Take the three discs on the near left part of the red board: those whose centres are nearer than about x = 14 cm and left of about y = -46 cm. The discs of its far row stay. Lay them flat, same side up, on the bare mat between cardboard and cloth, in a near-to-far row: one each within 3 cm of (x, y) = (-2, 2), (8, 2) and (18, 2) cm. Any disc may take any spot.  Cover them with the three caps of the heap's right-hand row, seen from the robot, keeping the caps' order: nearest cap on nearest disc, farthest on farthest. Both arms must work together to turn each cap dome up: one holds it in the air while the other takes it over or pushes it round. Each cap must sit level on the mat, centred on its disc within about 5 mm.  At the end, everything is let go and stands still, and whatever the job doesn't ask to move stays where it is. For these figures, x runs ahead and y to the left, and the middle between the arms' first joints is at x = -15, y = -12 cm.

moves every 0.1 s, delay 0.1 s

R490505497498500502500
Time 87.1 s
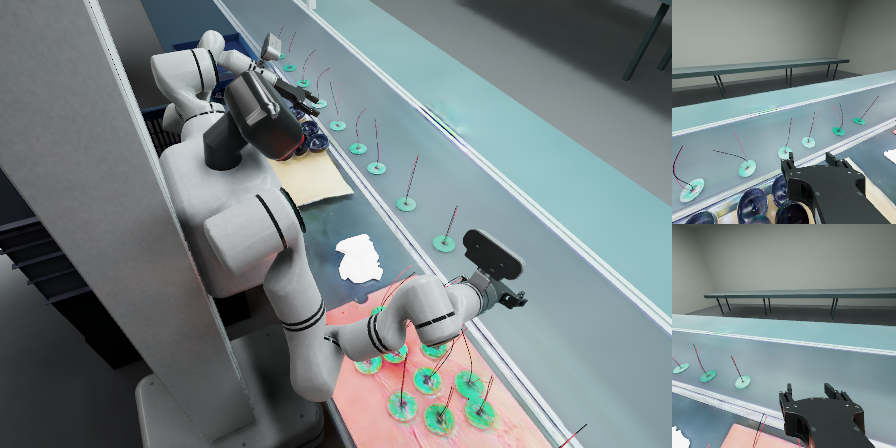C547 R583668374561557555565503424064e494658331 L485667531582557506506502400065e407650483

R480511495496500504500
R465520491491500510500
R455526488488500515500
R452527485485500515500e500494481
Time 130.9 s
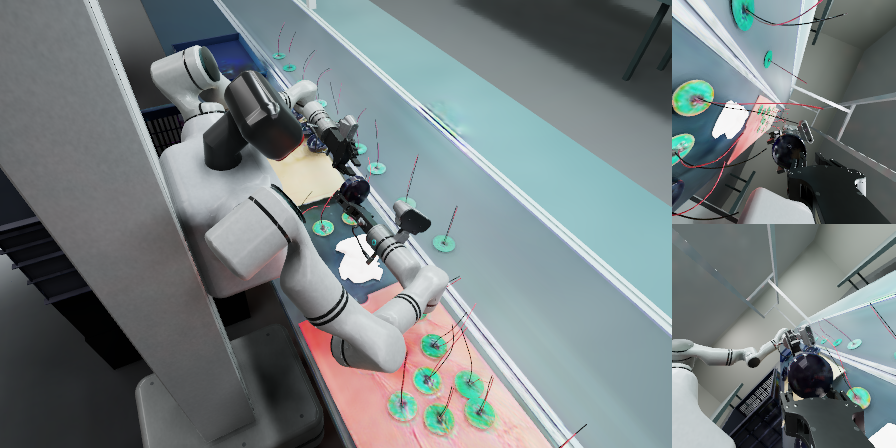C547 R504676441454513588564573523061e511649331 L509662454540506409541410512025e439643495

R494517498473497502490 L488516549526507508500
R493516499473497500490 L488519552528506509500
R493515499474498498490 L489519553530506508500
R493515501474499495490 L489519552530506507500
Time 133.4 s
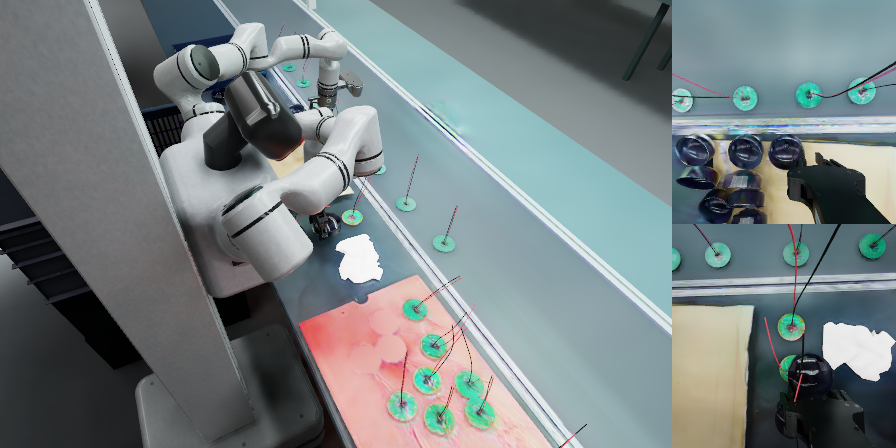C547 R486707445498600499543501410061e510607401 L488703533495600503542505409025e445616509

R490513511 L494508504503499485500
R494515502 L494507504503499486500
R499512500 L495510504502499492500
R501509500 L497514503501499497500
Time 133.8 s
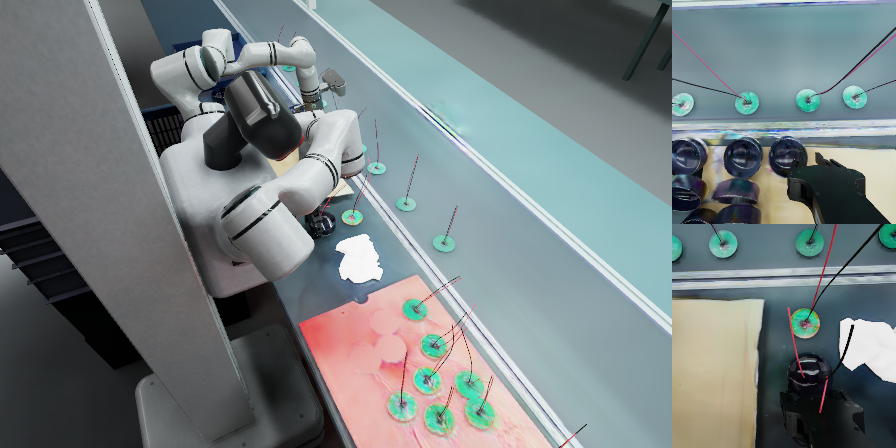C547 R483712449497600499543500410061e503611404 L487706534515599508542501409025e426620511

R501507500 L502512501
R500505500e500496501 L500510500
R501503500501500500514e501494501 L500505500500500500475
L500502500500500500475
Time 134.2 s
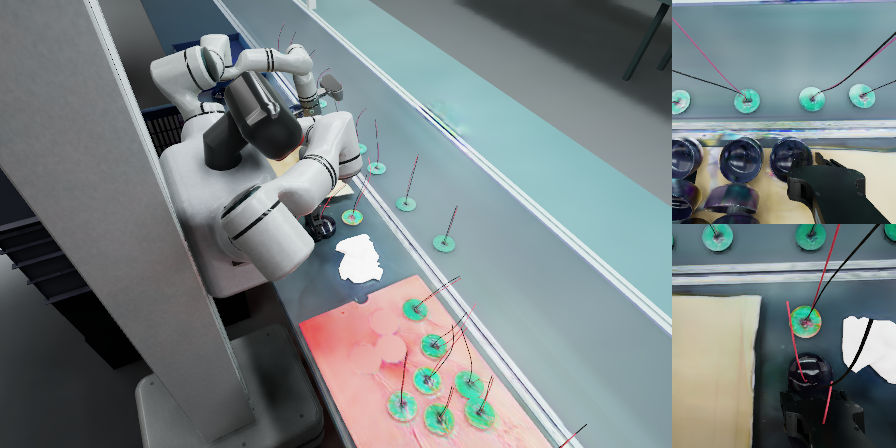C547 R483714449498600499543500410062e501612404 L488710535517598509543501410020e424623510

L499501500500500500487
hold
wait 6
R498494499 L498490499
R497489499 L497479499
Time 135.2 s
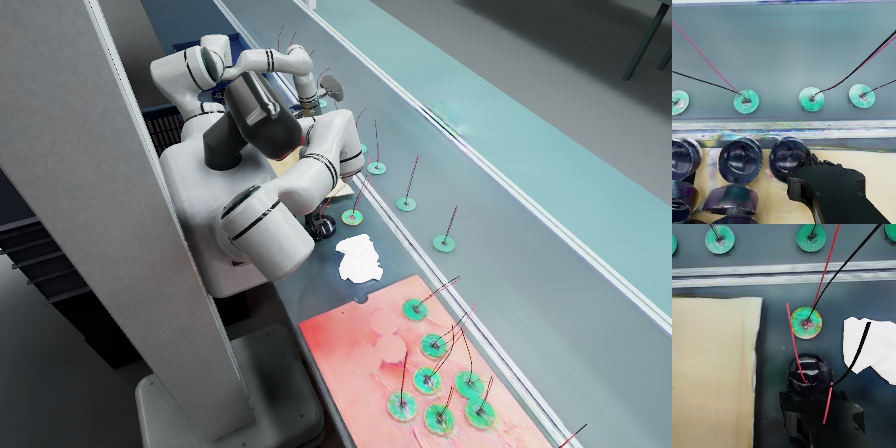C547 R483714449497600500543501410063e502610404 L487710535517598509543501410003e424622510

R498480500 L500468492496499500497
R498474500 L501464483492498500497
R500474501505495504491 L509467471485498498497
R502477501510489508491 L512474462479498497497
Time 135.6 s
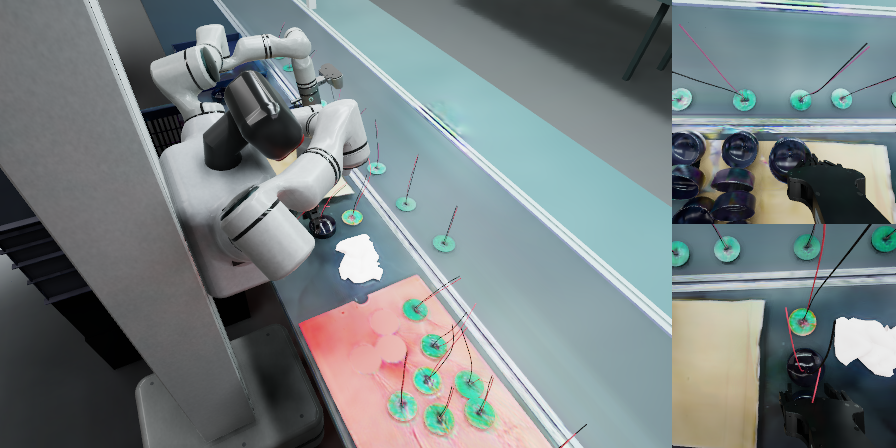C547 R481706448496600501545503411062e507605402 L488698528517598499544491411003e424618512

R510479499516486511494 L514478455476497496497
R514480496519485513500 L516479452475497496497
R519482493520488513500 L516480451475497496497
R519483493521491513500 L516479451475497496497
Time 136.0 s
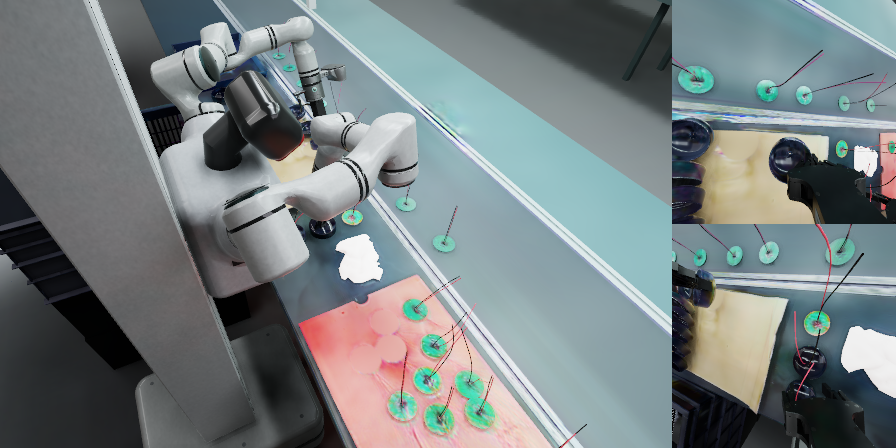C547 R483698446476595520561531427055e525604385 L493689510524591467547459421003e428618512

R519485491522493513500 L515480451474498497497
R519486490522495513500 L516480451474498496497
R519487489522498511500 L516479450475498496497
R518487489522500511500 L515479451475498497497
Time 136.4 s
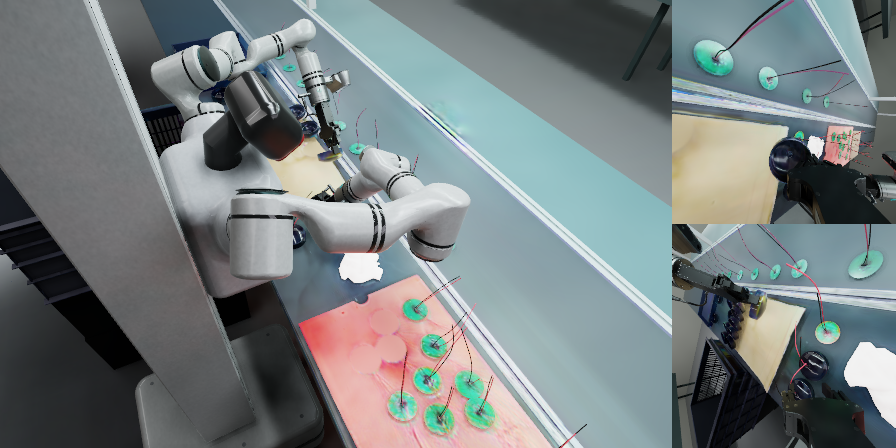C547 R490691443456578545562562453055e536615356 L500681490530572437547431444003e433623510

R517487488523501509500 L515479451474497496497
R517488488523503508500 L515479451474497496497
R516489488524503507500 L513480452474497497497
R515488489525504506500 L514479452474497497497
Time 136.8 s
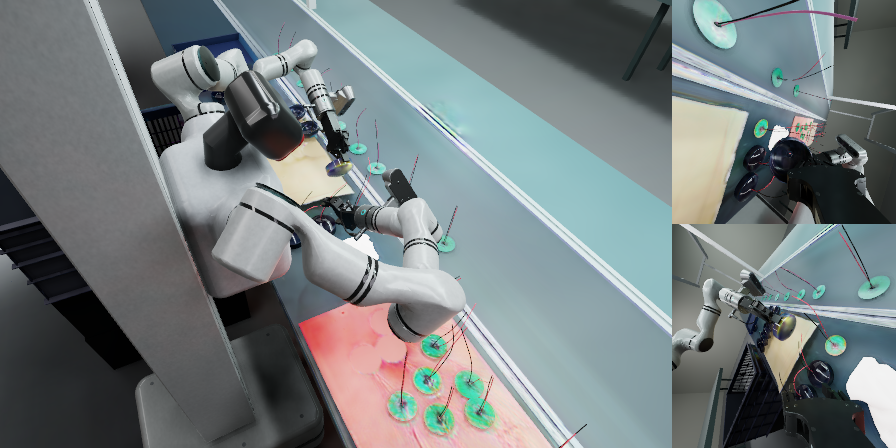C547 R497685439448552568556581481055e528632333 L506672470537543417544414475003e436632504

R514487489526505503500 L513479453474498497497
R514486489527505501500 L513480454475497496497
R513486490526505499500 L511483462481498497497e502527473
R513486491526505497500 L508487471486498498497e503521477
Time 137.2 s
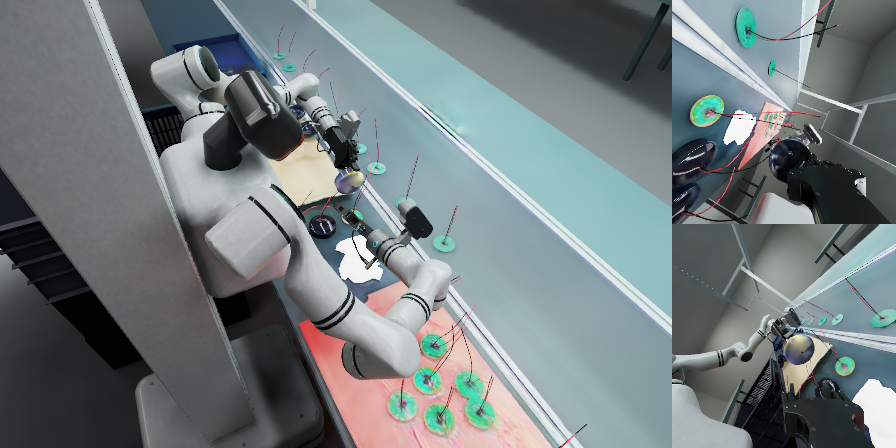C547 R504679434452521585556582512055e513646325 L512664451541510409540409508003e437643495

R510488493519504497500 L505491479492499499497
R508490495511503499500e491509508 L504494486496500500497
R505494497506501499500 L503496494
L501498498
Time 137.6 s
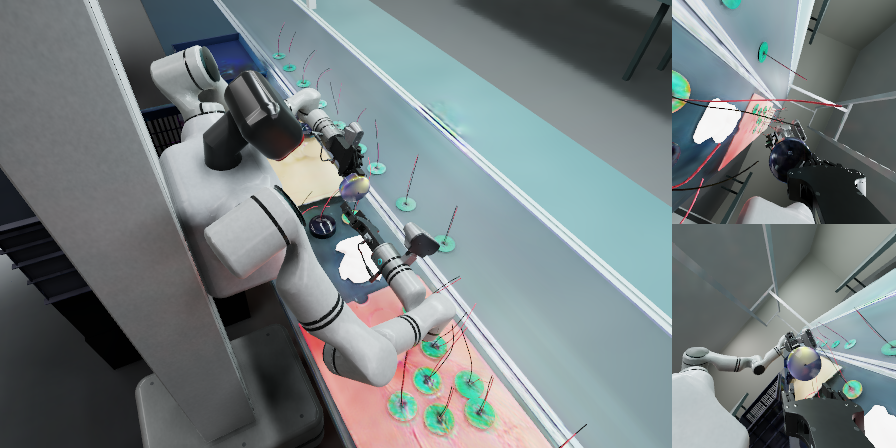C547 R509675431457501590561574528055e506651328 L514661444542500409538409518003e437648489

hold
hold
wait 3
R497502510501500496507
R495503519503500491507
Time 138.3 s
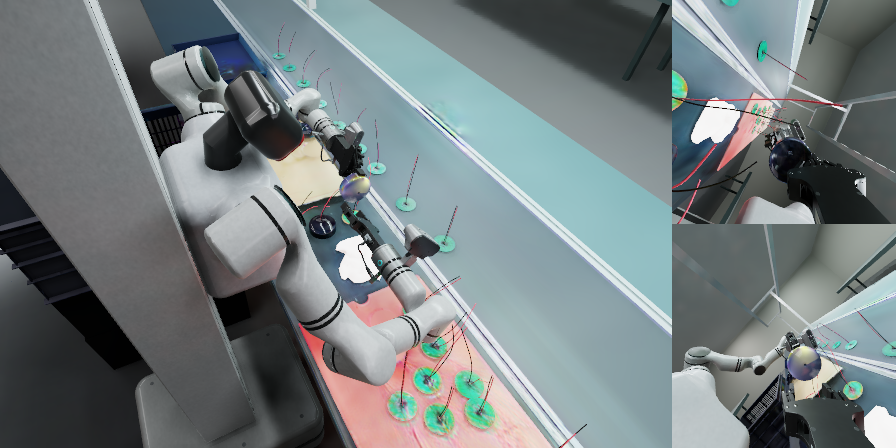C547 R508675432457501590562573529056e506652329 L514660443542500409538409518003e438649489

R492502523504499490505
R491501524504499492500
R492499520502500496500
R494498516
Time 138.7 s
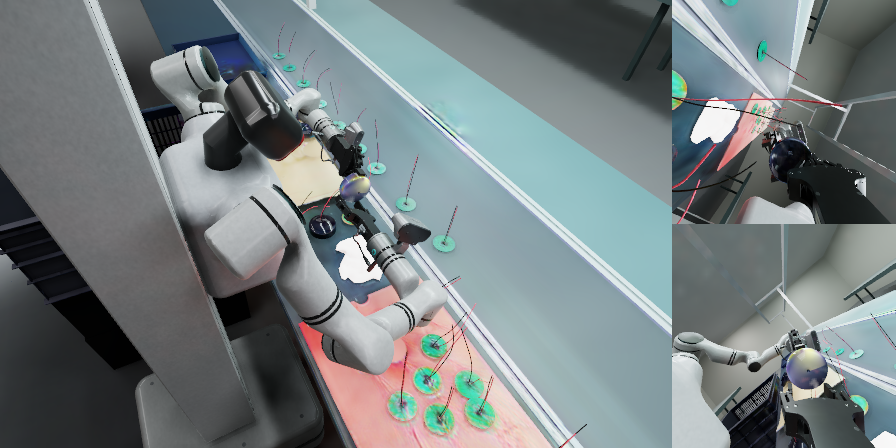C547 R506676441457502590570563533062e506653334 L514660443542500409538409518003e438649489

R498495510
R501494505
R502495502
R503496501
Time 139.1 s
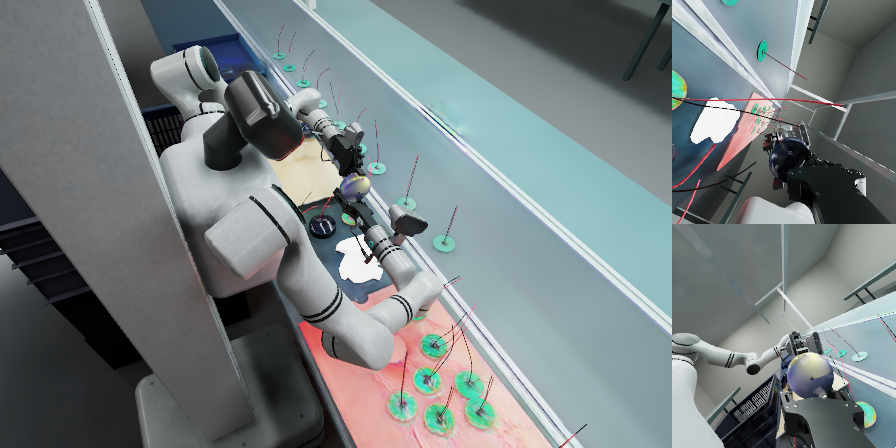C547 R505674444457502590570563533062e506654336 L514660443542500409538409518003e438649489

R503498501
R502498501
R502498501501500500488
R502498501501500500488
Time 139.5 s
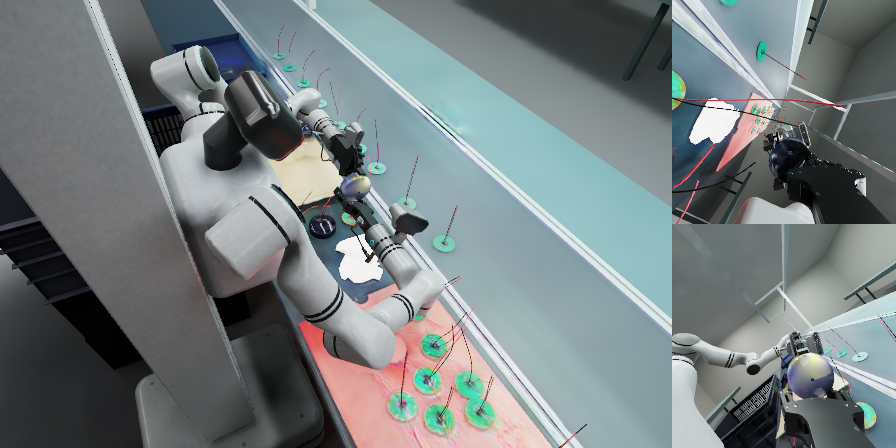C547 R505674444456502590570563533062e506653336 L515660443542500409538409518003e438649489

R502498501501500500490
R502498500500501500490
R501498500500501500490
R499502500 L499502500500500500514
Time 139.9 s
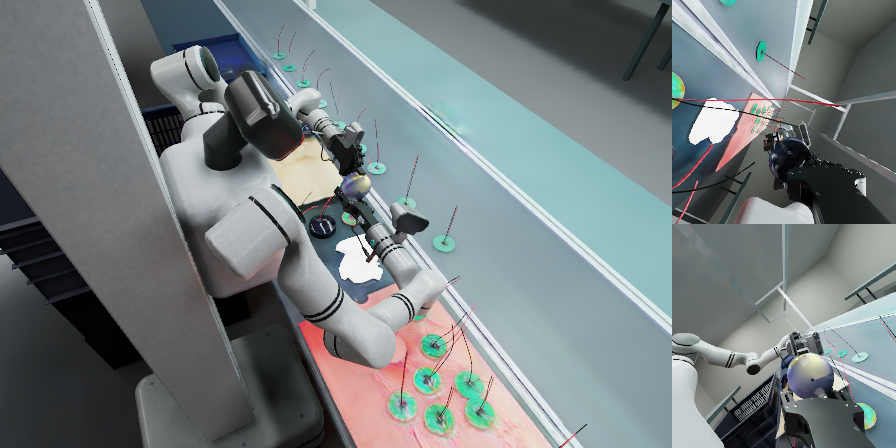C547 R505674444456502590570563533061e507653336 L515660443542499409538409518003e438649489

R498504499 L499502500500500501512
R497504499 L499501500500500500509
R497504498
R497503498
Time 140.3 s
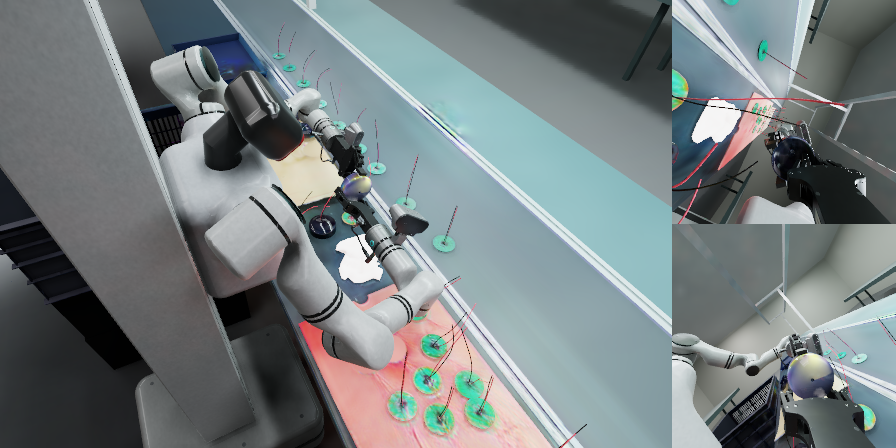C547 R506674445457501590571563533061e506654336 L514661443542500409538409518014e438649489

R497503498
R497503498
R497503498
R497503499
R498502499
